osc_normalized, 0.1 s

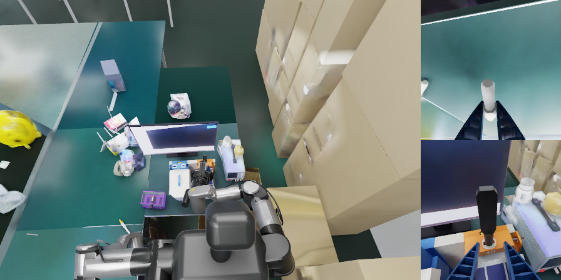R 500 40 272, 88 -15 -46, -16 -99 1, 31. L 116 523 52, 8 48 -87, -99 16 -1, 14. Camera -94 36 1450, 55 -3 -83, -5 -100 0

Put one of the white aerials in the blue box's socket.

[-0.021, -0.097, 0.083, 0.012, -0.023, 0.090, 0.69, 0.107, -0.052, 0.109, -0.066, -0.047, 0.061, 1.00]
